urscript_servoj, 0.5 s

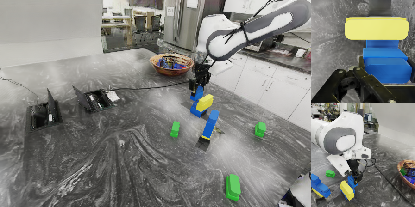R joints -5 5 -5 -118 -2 124 7, 555 -101 106, -1 -3 -100, 29 95 -3, 63. Camera 385 574 497, 43 -69 -58, -83 -55 4
servoj([-0.0865, 0.0889, -0.0846, -2.0677, -0.0285, 2.1600, 0.1173])
rq_move(73)

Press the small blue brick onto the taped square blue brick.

servoj([-0.0919, 0.0702, -0.0819, -2.1131, 0.0096, 2.1924, 0.0752])
rq_move(190)
